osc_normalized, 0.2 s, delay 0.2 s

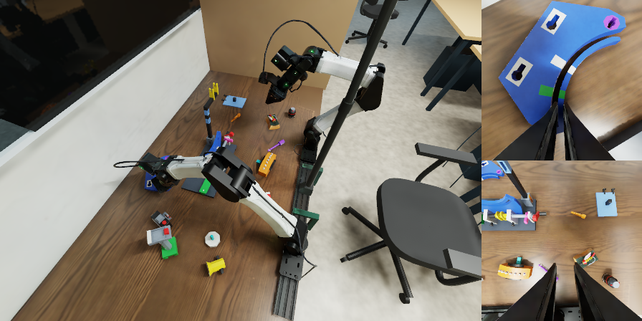R 236 -273 226, 51 -5 -86, 0 -100 6, 25. L 567 149 14, 42 -25 -87, -50 -87 1, 9. Camera 117 508 782, 19 -59 -79, -95 -31 0

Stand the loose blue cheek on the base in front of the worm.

[0.000, 0.000, 0.000, 0.000, 0.000, 0.000, 0.45, -0.001, 0.004, 0.101, 0.007, 0.008, -0.010, 1.00]
